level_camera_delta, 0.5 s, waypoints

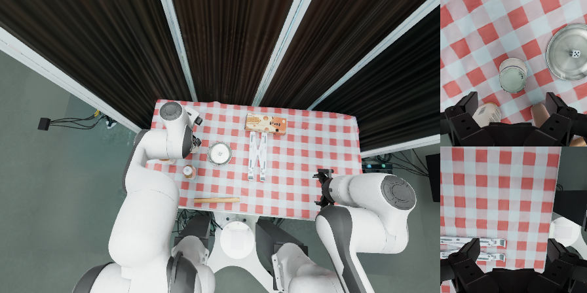R 371 718 -6, 0 100 1, -3 1 -100, 85. L -145 853 226, 0 100 0, 85 0 -53, 85. Camera 1025, 1 98 22, 100 -1 0

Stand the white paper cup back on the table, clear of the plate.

done
